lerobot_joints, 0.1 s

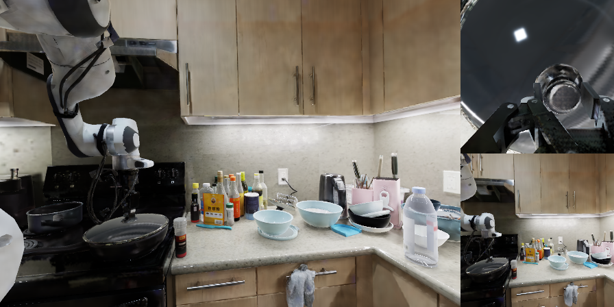R joints 15 10 18 -119 -5 130 57, 487 309 173, 0 0 -100, 34 94 0, 46. Camera 2 -290 396, 93 37 -1, 37 -93 -3
{"j1.pos": 15.0, "j2.pos": 10.3, "j3.pos": 18.1, "j4.pos": -119.4, "j5.pos": -5.3, "j6.pos": 130.3, "j7.pos": 56.9, "grip.pos": 52}

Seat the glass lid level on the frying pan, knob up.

{"j1.pos": 14.7, "j2.pos": 10.0, "j3.pos": 18.1, "j4.pos": -119.6, "j5.pos": -5.1, "j6.pos": 129.9, "j7.pos": 56.7, "grip.pos": 6}
